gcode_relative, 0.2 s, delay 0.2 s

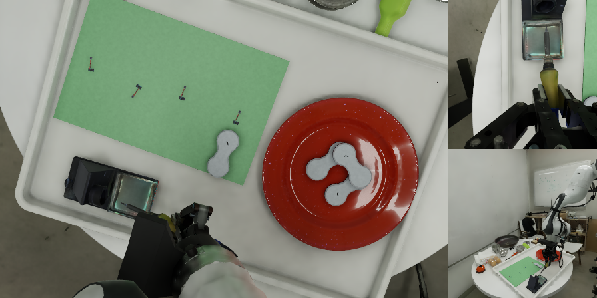R 494 51 97, 9 31 -95, 96 -29 -1, 18. Camera 725 -34 855, -15 2 -99, 2 -100 -3

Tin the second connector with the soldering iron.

G91 G1 X19.4 Y3.0 Z-8.5 A-0.2 B0.0 C0.3 S0.3
